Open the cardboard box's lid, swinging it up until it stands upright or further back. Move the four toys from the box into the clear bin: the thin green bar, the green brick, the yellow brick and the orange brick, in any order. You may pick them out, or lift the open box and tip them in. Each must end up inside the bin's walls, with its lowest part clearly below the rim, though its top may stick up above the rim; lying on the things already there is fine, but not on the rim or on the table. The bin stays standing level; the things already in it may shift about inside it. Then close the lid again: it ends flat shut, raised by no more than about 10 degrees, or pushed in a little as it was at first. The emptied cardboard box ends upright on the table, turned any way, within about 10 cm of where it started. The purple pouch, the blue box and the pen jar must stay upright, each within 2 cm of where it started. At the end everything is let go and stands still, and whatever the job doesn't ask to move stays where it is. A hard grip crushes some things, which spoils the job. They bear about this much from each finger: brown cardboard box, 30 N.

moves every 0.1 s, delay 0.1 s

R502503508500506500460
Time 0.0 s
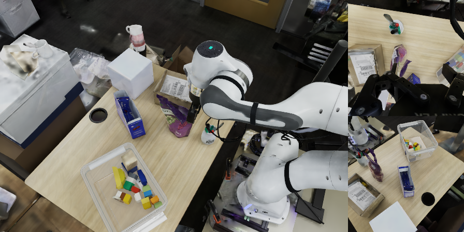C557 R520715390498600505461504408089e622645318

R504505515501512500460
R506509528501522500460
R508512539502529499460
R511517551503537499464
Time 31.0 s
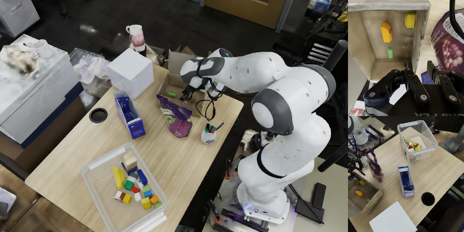C557 R510759444458590511471498404036e573635349

R505501496
R503499497
R502497499
R501497500
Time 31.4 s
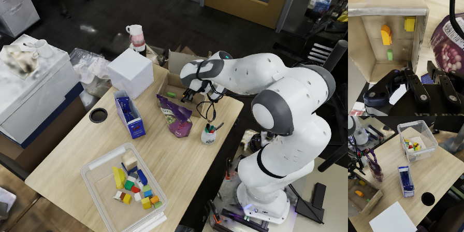C557 R511761443459590512471500404036e573635349

R501498500
hold
hold
hold
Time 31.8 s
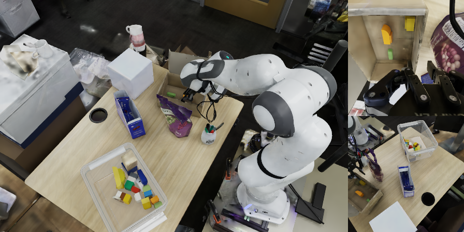C557 R512760443459590513471501404036e573635347

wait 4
R497506501
R494511502
R490522504499501500500
R487530507
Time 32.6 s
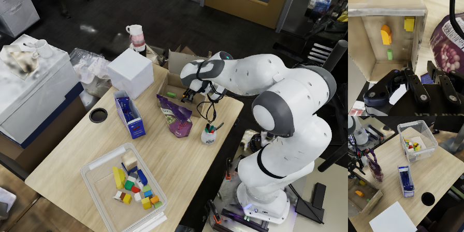C557 R511761443459590512471500404036e573635348

R483537510
R480539513
R479535514
R481530514
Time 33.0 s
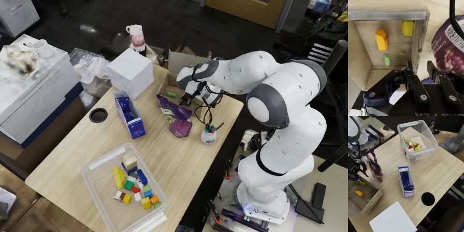C557 R509768443459591512471500404036e571636355

R485520513
R488512511
R491506510
R492503508
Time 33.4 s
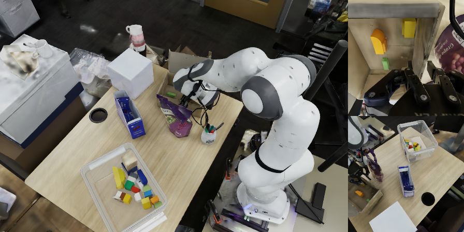C557 R506775444459591511471499404036e568639363

R493502507
R493502506
R494503505
R496503504
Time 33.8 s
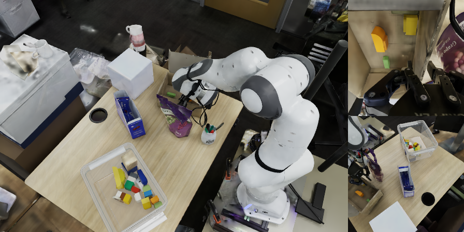C557 R505775445459590512471500404036e568639364

R499503503
R501501502
R502500501
hold
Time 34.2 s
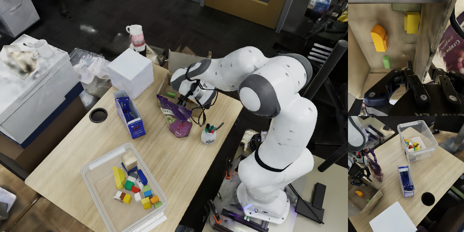C557 R504776446459590512470500404036e567640365

hold
hold
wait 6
R501499499500501500471
R501499499500501500471
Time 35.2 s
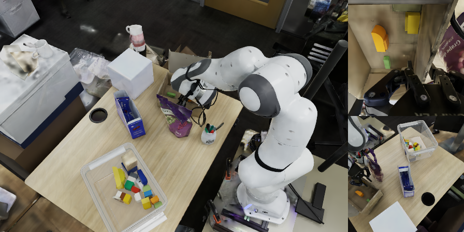C557 R504776446459590512470500404035e567640365

R501499499500501500473
R501499499500500500483
R501492501500500499493
R501486503
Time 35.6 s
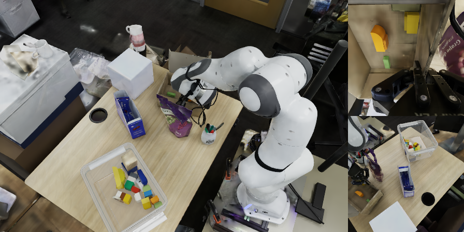C557 R504776446459590513470500405007e567640365

R500473506
R499462507
R498454508
R498451509
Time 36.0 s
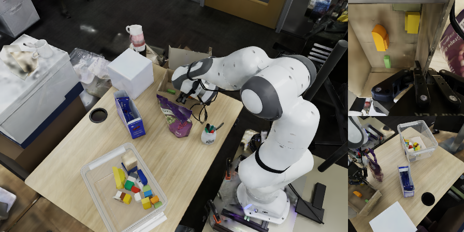C557 R505770449460591513471501404007e569639361

R498457508
R499465506
R500479503
R500490502
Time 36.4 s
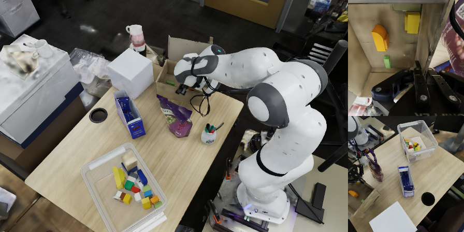C557 R504757451459590514471501404007e571636355

R500497501
hold
hold
R500487501
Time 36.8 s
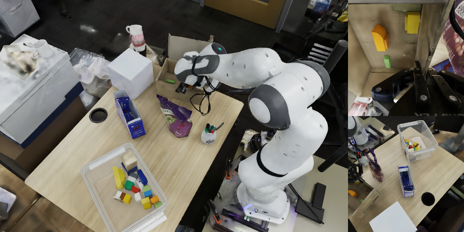C557 R504756451459590514471501404007e572636353

R499474501
R498452501499501499500
R498434499
R498419497500503498500
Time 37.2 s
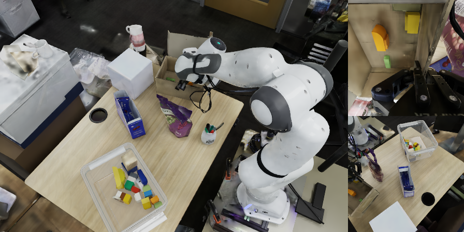C557 R503749452460591512470500404007e573635350

R499412494500503498500
R495413488499506496500
R490417483498509495500
R480427475497515494500
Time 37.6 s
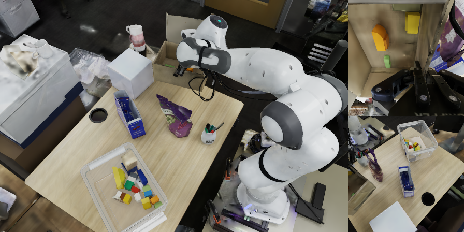C557 R501723449462592513467500406007e577634337

R470435468496519493500
R461449461495523492500
R457459457494526491500
R454471456492529490500
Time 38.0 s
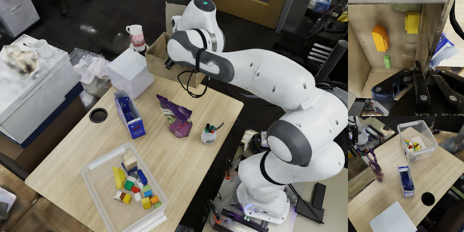C557 R492703438471595515450499413007e578634328

R453479456491532490500
R452485457490533490500
R449488459489533491500
R448491461487533492500
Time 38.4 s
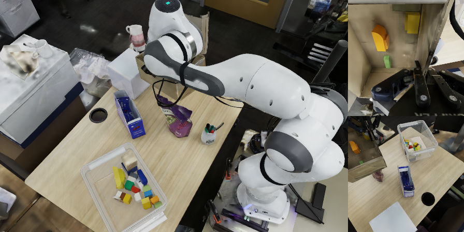C557 R479696420487598514425499434007e574635327

R448493462486533493500
R450497464483532495500
R452500464481531497500
R455503464479530498500
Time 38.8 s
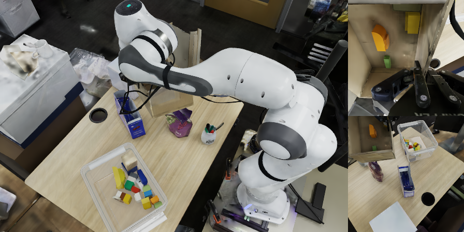C557 R466694405498600505407500463007e569635336

R457506463478530499500
R457507460477530499500
R457507456476530500500
R458507452475530501500
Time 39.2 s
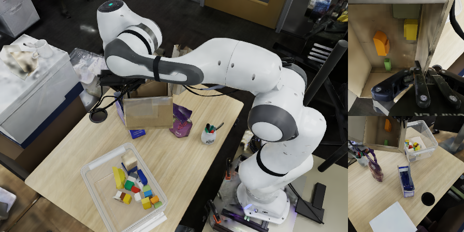C557 R456697394498599488400497495007e564637348

R460506450475529502500
R463507449475528504500
R464508449476528507500
R467512448477528510500
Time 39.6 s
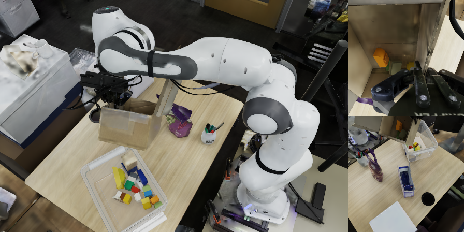C557 R445699379490594466403498525007e561638352

R472515448478529511500
R478517449479529511500
R482517452480530511500
R485516459480527512500
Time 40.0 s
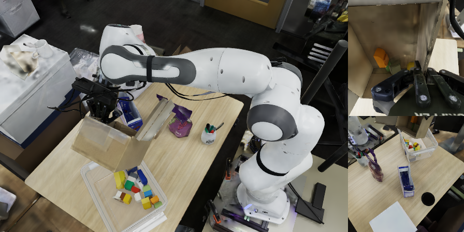C557 R435702363469580449413498549007e563637347

R487516464480524513500
R489514474478518517500
R489512482478512520500
R490511490477508522500
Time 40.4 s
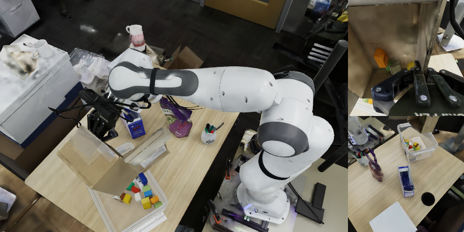C557 R429705349448561440425501566007e567635338

R489510494477506523500
R489511497477504523500
R490511496478502522500
R491511498479501520500
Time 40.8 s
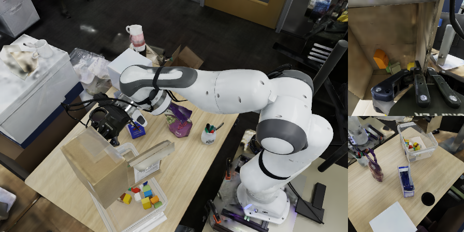C557 R427708346434533432428500570007e566636340

R492510500480501519500
R493510501481501518500
R493510502481502518500
R494510502481502517500
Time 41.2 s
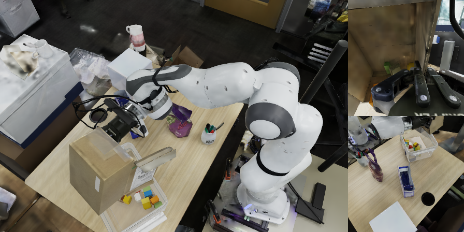C557 R426711345431509428428499569007e561638351

R494510503482502516500
R494508503484502514500
R494506504487502512500
R493503504491502508500
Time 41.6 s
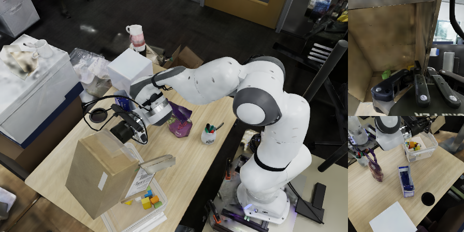C557 R426714344431490428427500569007e557642361

R493499505494502505500
R492495505496502504500
R493494504497503503500
R494495504497503502500
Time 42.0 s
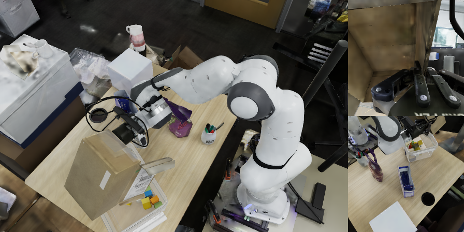C557 R426716344432482429427500569007e554645367

R494496503497502502500
R496498502498502501500
R497499502
R498500501
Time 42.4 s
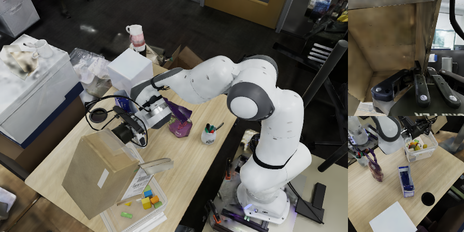C557 R425715345431480430429500570007e554645367

hold
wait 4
R500495500504500496500
R501489501509500492500
R502480501517500483500
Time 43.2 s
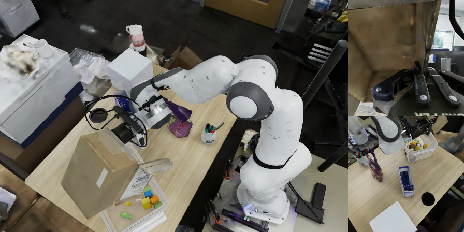C557 R424714346431480431429500571007e555645366

R504472500523499475500
R509468500530499469500
R513466502534500466500
R517473508536502464500
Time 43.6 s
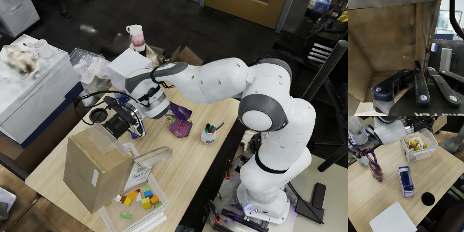C557 R424707346432507427427500568007e560639353

R520481514536503465500
R522488525536501468500
R523492535534498471500
R523492549532491476500
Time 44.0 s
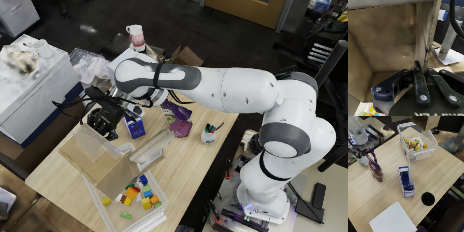C557 R428701347442549435425499566007e568635337

R524489558530484479500
R525486568527478482500
R523484574525474483500
R523485575524471486500
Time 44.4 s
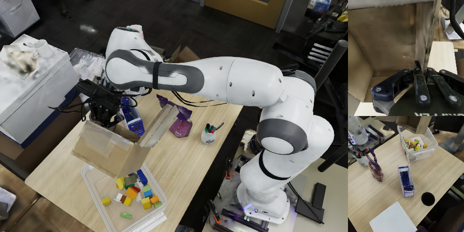C557 R439697362469583453413495549007e566635341

R524486575523469489500
R526489571523466493500
R529492568524464496500
R533493565525463499500
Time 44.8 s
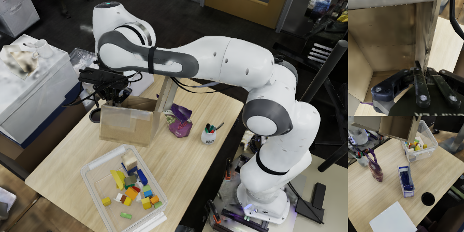C557 R447695383491595470402496518007e561638352

R537494563525462500500
R544496564525461501500
R550498566526461503500
R558503569525461506500
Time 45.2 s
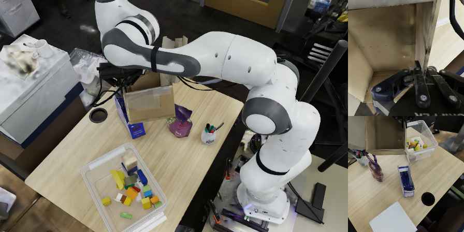C557 R454694399497599487402495483007e562638353

R566508570525460507500
R574512570523460509500
R577515568521460510500
R577523564519461511500
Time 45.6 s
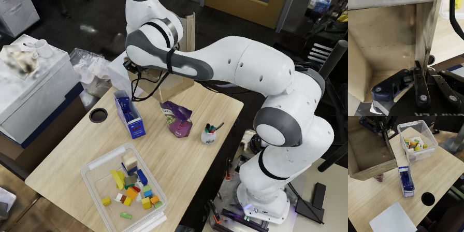C557 R470695423488599506421494440007e570635342

R574530561517463511500
R566543553515466510500
R558554547513470509500
R545567535511475508500
